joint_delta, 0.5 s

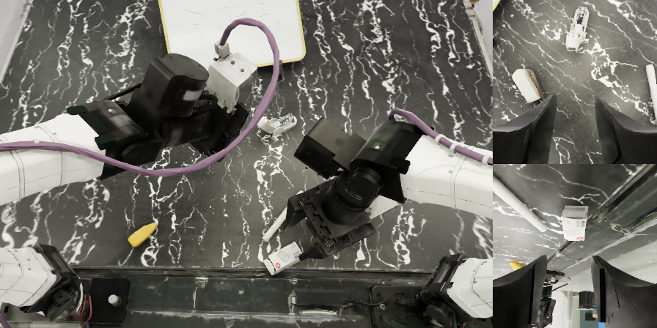R joints 52 75 46 -55 -11 114, 94 -83 73, -8 19 -98, -88 -48 -2, 49. L joints -45 75 47 -8 0 0, 264 44 134, 57 -56 -60, -71 -71 -2, 42. Camera -108 7 707, 47 0 -88, 2 -100 1

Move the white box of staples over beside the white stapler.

R500501500494496502501 L500500500500500500501
